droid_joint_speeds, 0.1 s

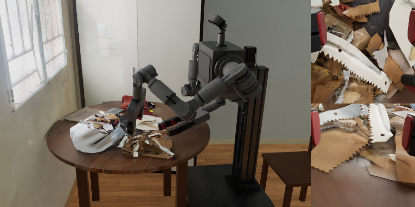R joints -88 89 -19 -95 -76 86 91, 315 3 54, 89 39 -22, 38 -92 -10, 106. L joints -141 -93 132 -77 -55 88 -28, 505 15 95, 2 -58 -82, -46 -73 51, 106. Camera 561 1777 880, -10 -93 -34, -99 10 0

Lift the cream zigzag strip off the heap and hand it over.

[0.03, -0.03, 0.01, -0.03, 0.02, -0.01, 0.00, 0.00, 0.00, 0.00, 0.00, 0.00, 0.00, 0.00, 0.00, 0.00]
